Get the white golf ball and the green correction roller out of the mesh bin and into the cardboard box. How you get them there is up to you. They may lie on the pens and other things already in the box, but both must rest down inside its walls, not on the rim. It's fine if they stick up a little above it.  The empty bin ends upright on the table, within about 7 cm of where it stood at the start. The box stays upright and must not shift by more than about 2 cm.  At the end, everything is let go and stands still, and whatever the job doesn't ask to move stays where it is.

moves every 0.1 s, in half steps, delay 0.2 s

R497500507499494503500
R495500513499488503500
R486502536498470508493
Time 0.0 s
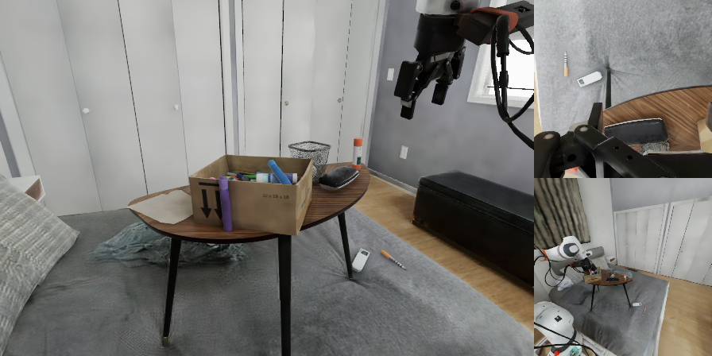C519 R574519395507595531416522451088e652456286

R477504555499456513493
R468508573498440518488
R461512583496430522493
R457514588496424522489
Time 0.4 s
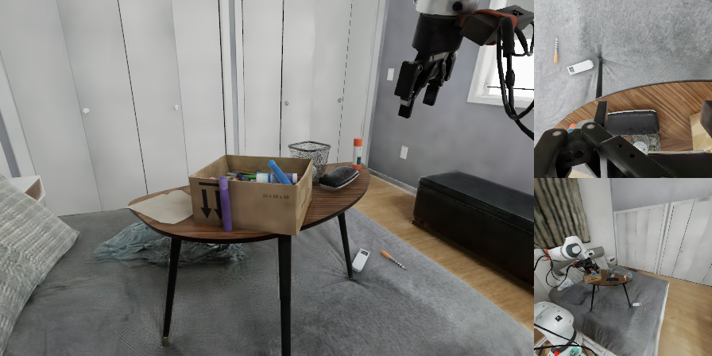C519 R573519401499595532422520440080e653455289

R453516591496420522493
R450514593496420522489
R446510598497420524493
R444508602499420523489
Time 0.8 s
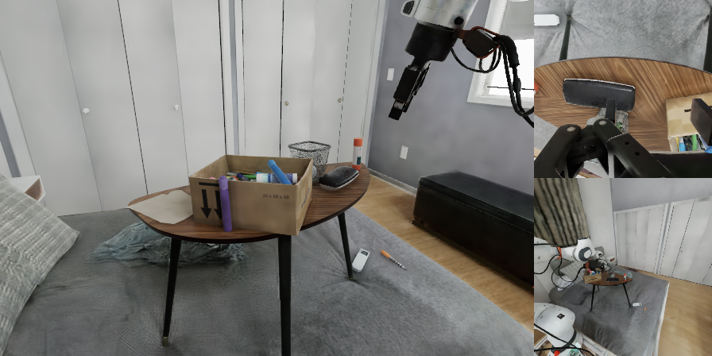C519 R569522413478594526448511415066e655451300

R445508606500420524493
R444508609502420523488
R445510611500420522493
R448512611502418520494
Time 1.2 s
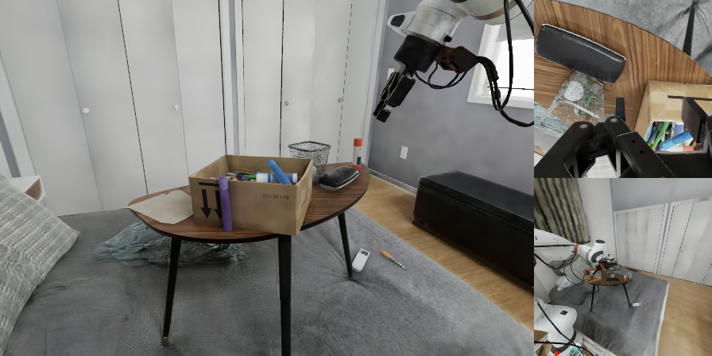C519 R564525426458590511485505401052e651448317

R446512615502418520500
R444516616504418519500
R444520619504420519500
R449524613504426517500
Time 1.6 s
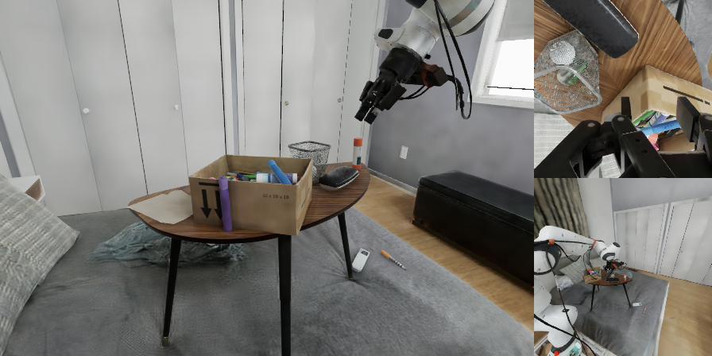C519 R559527438446584490524504403045e636448335

R456526608504430517500
R463524591503442515500
R469516578502450513500
R475506559502462510500
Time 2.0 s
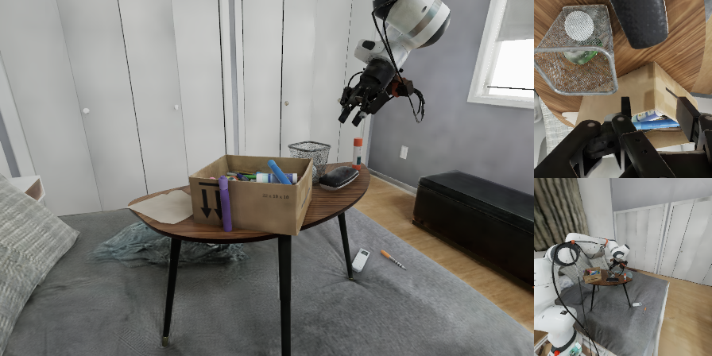C519 R553531451445579472555508417045e617457355

R480498545503472508500
R484490530502482506500
R488486518502488506500
R491484511502492506500
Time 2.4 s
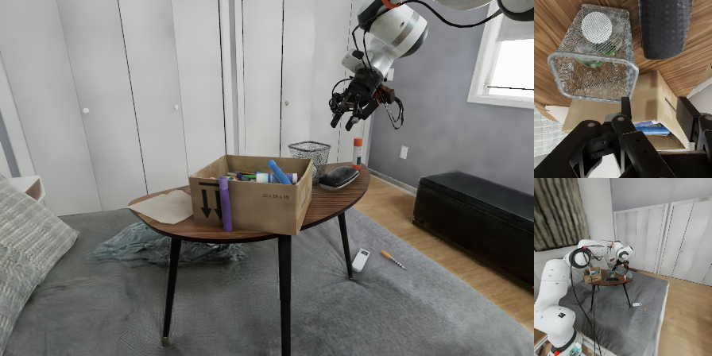C519 R551534459449577462568510428045e610467369

R493484507502496506500
R495486506499496506500
R496486505499496506500
R496490505
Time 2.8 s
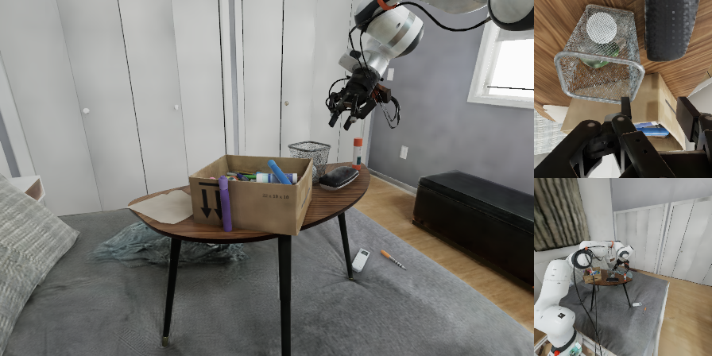C519 R550534460449577462570511430045e609469371

R496496505
hold
hold
hold
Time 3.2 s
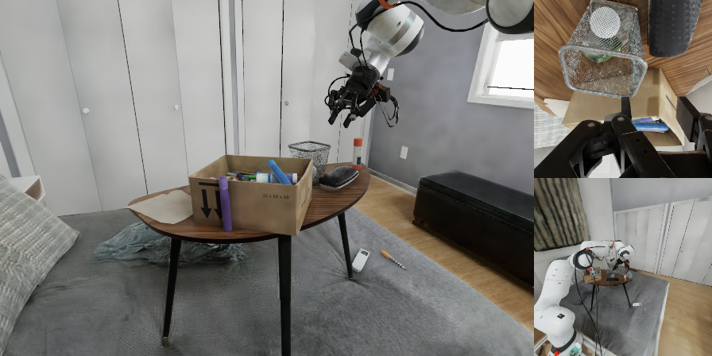C519 R549533461448576461571512430045e610470372

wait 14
R495508493500506500500
R489518488500510500500
R475538481500516500500
R461552471500522500500
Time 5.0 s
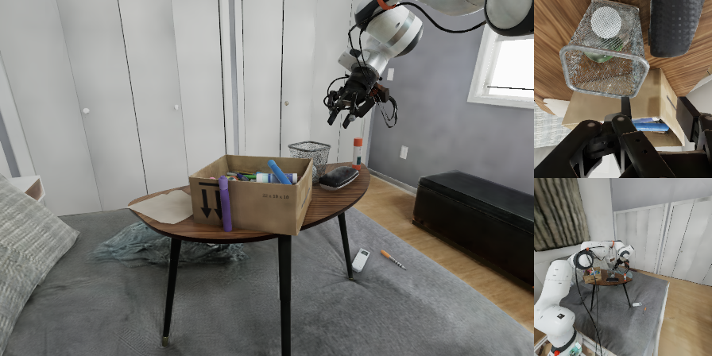C519 R549533461448576460571512431045e609470372

R453558464500522500500
R452560458500522500500
R455554460500516500500
R461548461500512500500
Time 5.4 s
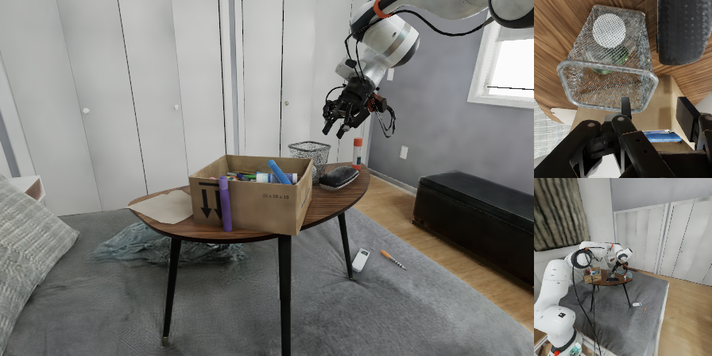C519 R545540459446576464567512426045e608468370

R468538468501508502500
R473530475503508501500
R482520481503506501500
R487512485503506501500
